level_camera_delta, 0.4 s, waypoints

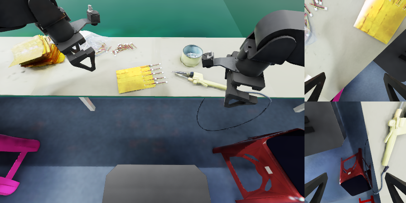R 221 320 225, 0 100 0, 28 0 96, 99. L -215 302 332, 11 99 10, 65 0 -76, 99. Base. Camera 426, 0 86 50, 100 0 0

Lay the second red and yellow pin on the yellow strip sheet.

R500500501501501500500 L501500501 B520500500
